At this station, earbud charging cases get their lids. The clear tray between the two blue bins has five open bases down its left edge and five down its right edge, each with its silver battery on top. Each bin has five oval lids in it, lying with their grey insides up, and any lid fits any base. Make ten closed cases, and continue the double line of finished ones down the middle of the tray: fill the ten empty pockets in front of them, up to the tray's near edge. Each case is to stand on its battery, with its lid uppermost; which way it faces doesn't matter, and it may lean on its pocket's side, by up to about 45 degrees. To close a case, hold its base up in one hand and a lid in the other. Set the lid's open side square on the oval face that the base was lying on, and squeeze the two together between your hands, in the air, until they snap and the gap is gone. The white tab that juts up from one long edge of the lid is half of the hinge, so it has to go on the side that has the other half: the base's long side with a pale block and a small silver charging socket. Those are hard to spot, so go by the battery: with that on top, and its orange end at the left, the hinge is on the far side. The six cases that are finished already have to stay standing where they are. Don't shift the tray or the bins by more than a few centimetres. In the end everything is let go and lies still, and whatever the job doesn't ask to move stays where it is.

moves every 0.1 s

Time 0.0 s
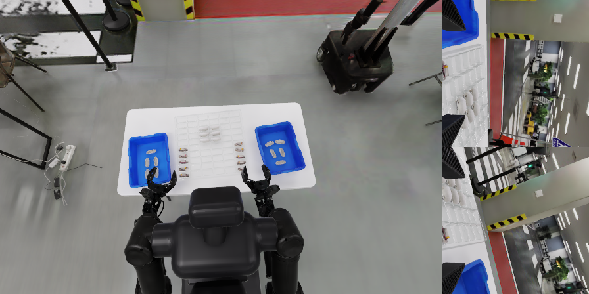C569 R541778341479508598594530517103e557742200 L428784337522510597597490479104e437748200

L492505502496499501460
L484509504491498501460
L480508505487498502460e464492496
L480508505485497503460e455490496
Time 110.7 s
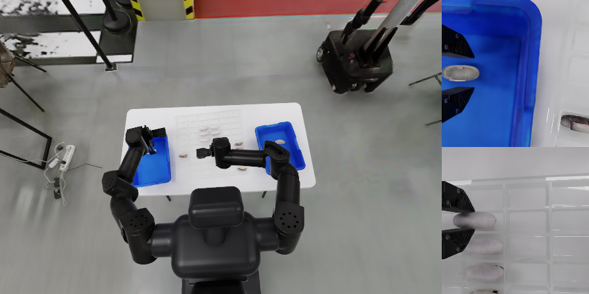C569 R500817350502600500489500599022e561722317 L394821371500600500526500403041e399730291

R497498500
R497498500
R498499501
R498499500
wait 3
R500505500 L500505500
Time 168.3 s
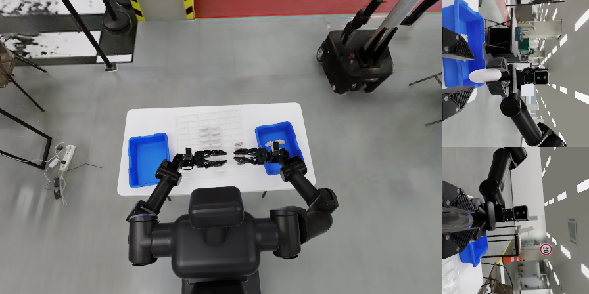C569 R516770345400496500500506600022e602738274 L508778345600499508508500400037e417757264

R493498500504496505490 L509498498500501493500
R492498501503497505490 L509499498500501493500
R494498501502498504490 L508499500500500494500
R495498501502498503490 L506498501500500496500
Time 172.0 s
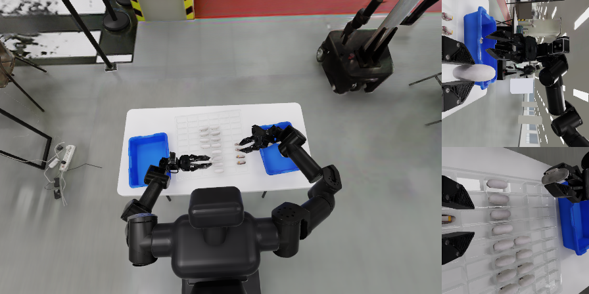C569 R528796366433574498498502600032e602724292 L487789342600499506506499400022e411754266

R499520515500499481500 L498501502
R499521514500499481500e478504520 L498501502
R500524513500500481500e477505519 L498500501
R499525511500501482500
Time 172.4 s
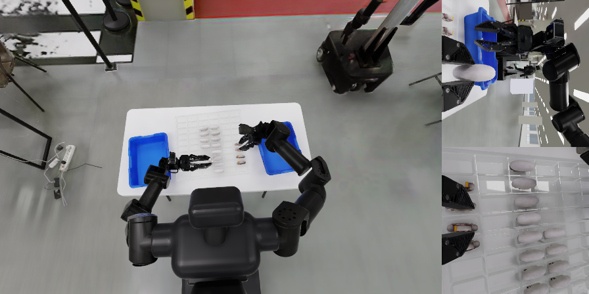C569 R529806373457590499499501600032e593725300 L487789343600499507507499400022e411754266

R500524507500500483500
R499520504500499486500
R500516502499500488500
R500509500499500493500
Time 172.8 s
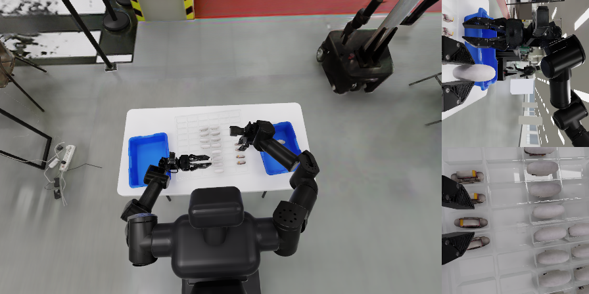C569 R529813375475597499499501600032e585726306 L487789343600499507507499400022e411754266

R500508500500500493500
R503509501500501491500
R498509499499500492500
R500508500500500492500
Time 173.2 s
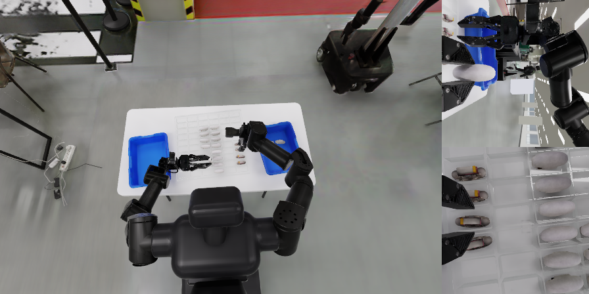C569 R529817375486599500500500600032e579726309 L487789343600500507507499400022e411754266

R501506499500500494500
R499505498499500493500
R501506500499500491500
R498506499500499491500
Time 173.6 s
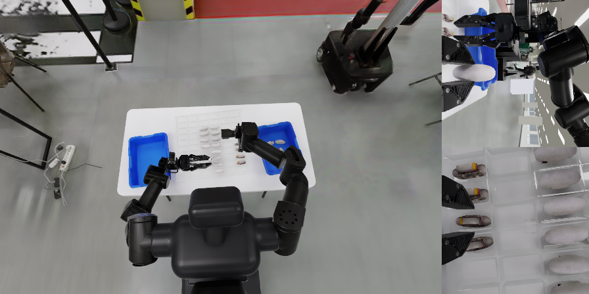C569 R529819375497600500500500600032e574726311 L487789343600500507507499400022e411754266

R501504499500500495500
hold
R502500500
hold
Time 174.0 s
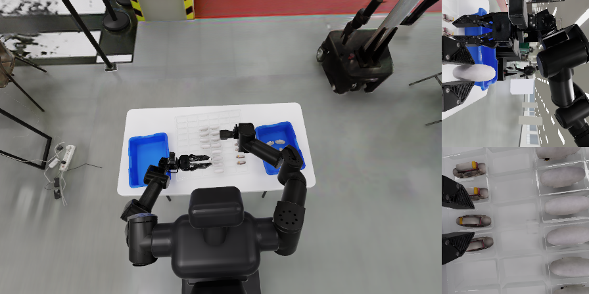C569 R529820375500600500500500600032e572726312 L487789343600500507507499400022e411754266

hold
R501502499500500500486
R502504499500500500486
R502506499500500500489
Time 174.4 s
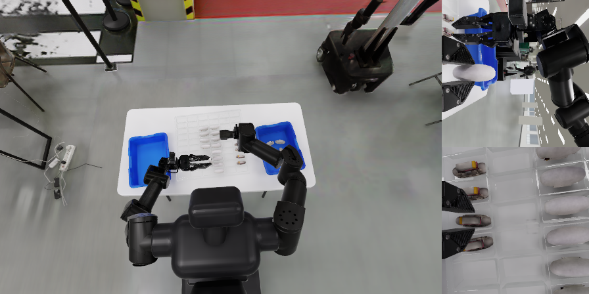C569 R529820375500600500499500600021e572726312 L487789343600500507507499400022e411754266

R502508498
R500508498
R498508498
R498508499
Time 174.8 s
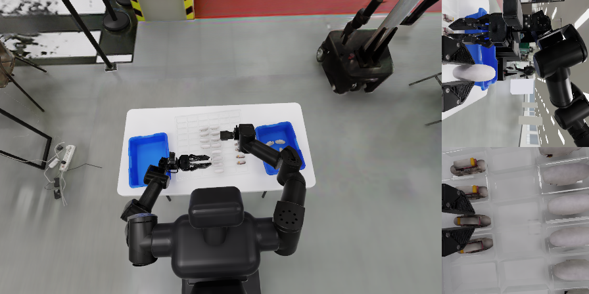C569 R530823375500600500499500600018e571727311 L487789343600500507507499400022e411754266

R499507499
R499504499
R500502499
R500502499
R500502499
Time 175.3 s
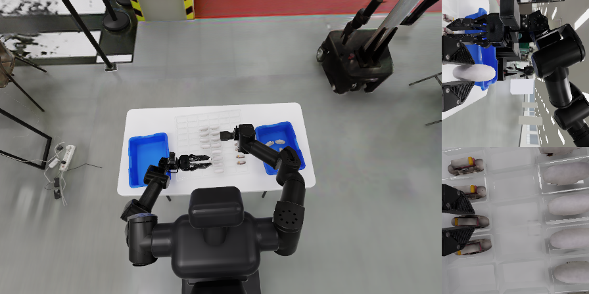C569 R530824375500600500500500600017e570728311 L487789343600500507507499400022e411754266

hold
hold
hold
R500500500500500500483
R500500500500500500483
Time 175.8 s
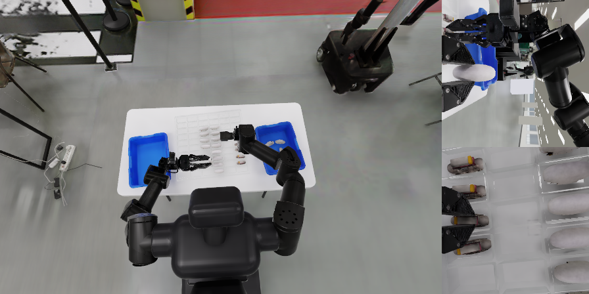C569 R530824375500600500500500600013e571728311 L487789343600500507507499400022e411754266

R500494500499500500488
R499488501499500500488
R499478504500500500488
R501471504
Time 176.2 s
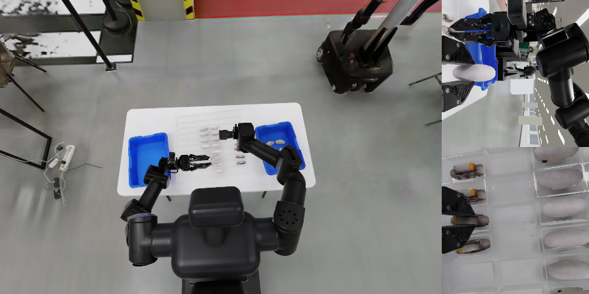C569 R528819375500600499499501600013e573726311 L487789343600500507507499400022e411754266

R499464501501500507490
R495460497501500514490
R494462491500500518490
R489467484499500519490
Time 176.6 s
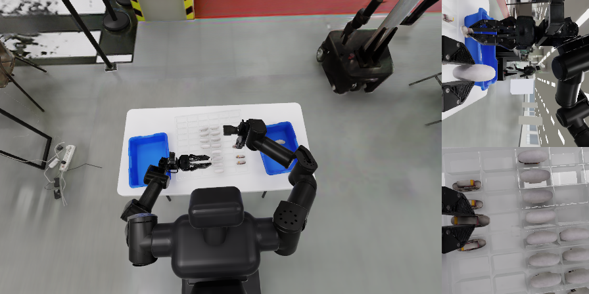C569 R524804372479598498498501600013e585723308 L487789343600500507507499400022e411754266

R491476483499500519490
R491481484500500520490
R493486483500501519490
R493488482499500519490
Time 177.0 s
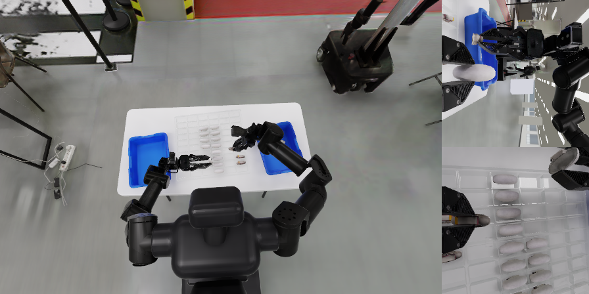C569 R518796364452587497497502600013e596725298 L487789343600500507507499400022e411754266

R492490480499500519490
R494492481499501519490
R493492480499500519490
R493493482499500518490
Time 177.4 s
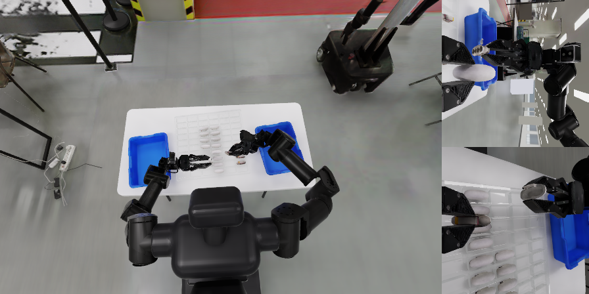C569 R513791356428569495495501600013e602729288 L487789343600500507507499400022e411754266

R492494483499501518490
R490495483499501519490e500516478
R489496483498500519490e495519481
R484496484498500519490
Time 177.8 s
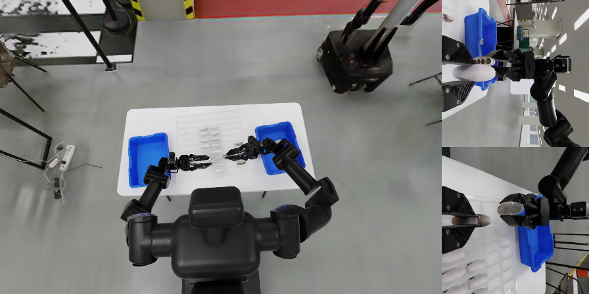C569 R507788349412546495494501600013e601735281 L487789343600500507507499400022e411754266

R482496487498500518490
R484498489498500516490
R488499493499500512490
R490500495499500510490
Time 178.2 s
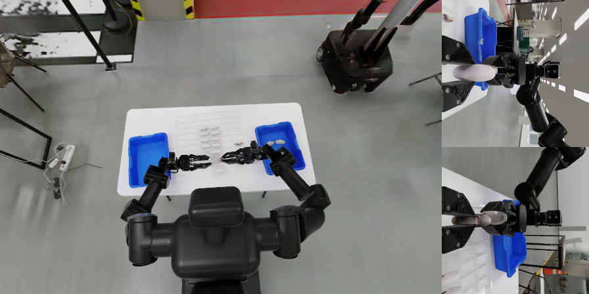C569 R501787345404526494494501600013e596741278 L487789343600500507507499400022e411754266

R490499497499500510490
R491500498499500509490
R493500499499500508490
R495499499500500506490
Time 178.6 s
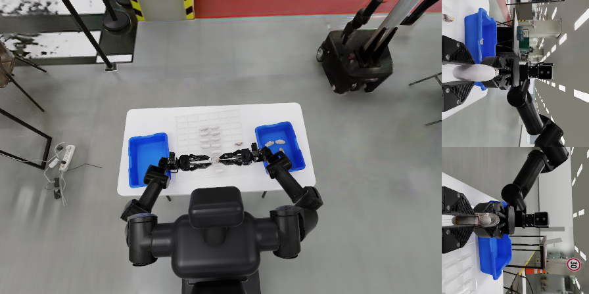C569 R498786344401514493493501600013e590746277 L487789343600500507507499400022e411754266

R495500499500500508490
R494499500499499511490
R493501500499500510490
R496500502500501505490
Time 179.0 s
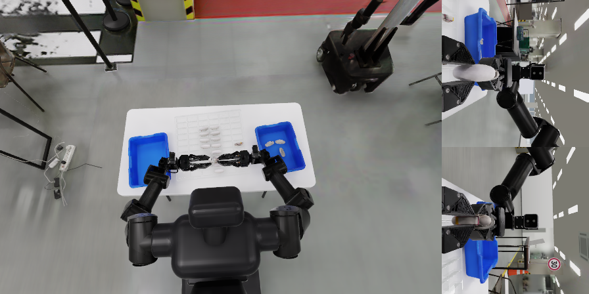C569 R495786343400502493493501600013e583750278 L487789343600500507507499400022e411754266

R499499502
R501499501
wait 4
R498500500
R496501500
R493501500
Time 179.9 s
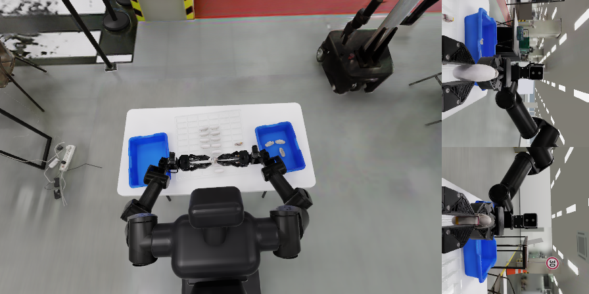C569 R495786344400501493493501600013e582750278 L487789343600500507507499400022e411754266

R492501500
R493500499
R494500498 L503500499
R493499497 L506499498
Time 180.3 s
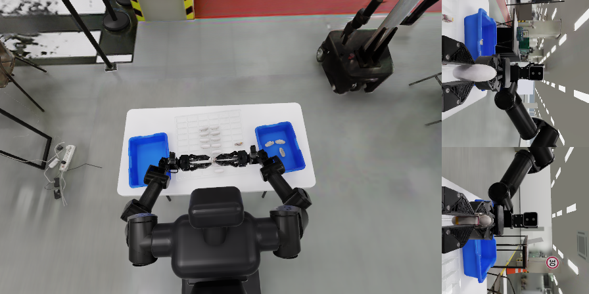C569 R492786344400501493494501600013e581751278 L487789343600499507507499400022e411754266

R492499495 L507499496
R492499494 L508499495
R495500494 L507500495
R495499495 L507499496
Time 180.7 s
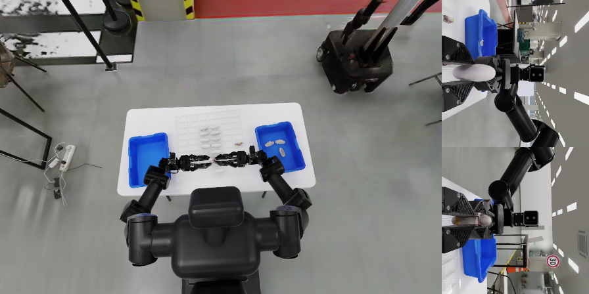C569 R492786344400501494494501600012e581751277 L487789343600500508508499400022e410754265

R495499495 L507499496
R495499495 L507499496
R495499495 L507499496
R495499495 L507499496
R495499495 L507499496
R495499495 L507499496
R495499495 L507499496
R495499495 L507499496
R496499495 L508499496
R496499495 L508499496
R495499495 L507499496
R499499496500499500529 L506500496501501501490
R503499496499499499529 L505501496
R516501499497502496524 L498503497500501504490
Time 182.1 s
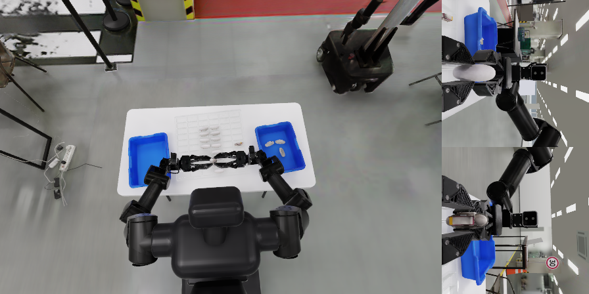C569 R492785343400502494494502600035e583750277 L488789342600502508508500400022e409753264

R530504504496506493509 L491505501499501508490
R535504507495508492500 L489504503499501511490
R535503508494508491500 L491503505500500512490
R536503509494508490500 L492501507500500512490
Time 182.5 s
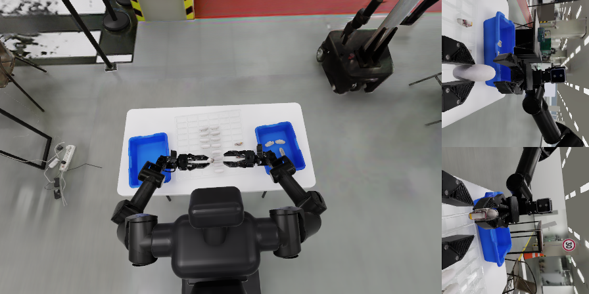C569 R505787347401513505506510599040e595744272 L484792343598518508508499400022e402750264

R536503511494508490500 L493502508500501512490
R535504511494508491500 L494501509500501512490
R535504512494509491500 L494501510500500512490
R535504513494509490500 L495500511501500512490
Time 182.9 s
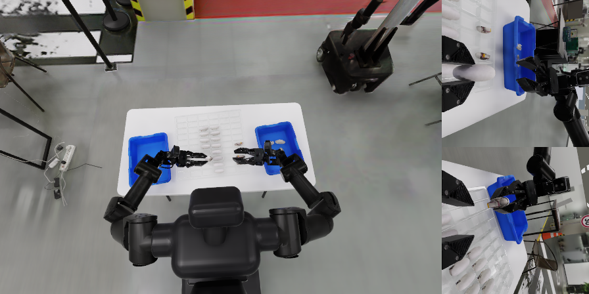C569 R518788353405527516521518596040e605737269 L480794347593535508509498400022e396745266

R535503513494508490500 L496500512500501511490
R535503514494508491500 L497500512500501511490
R535504514494508491500e513485496 L497500512500500512490
R534504514494509490500 L498500512500500512490
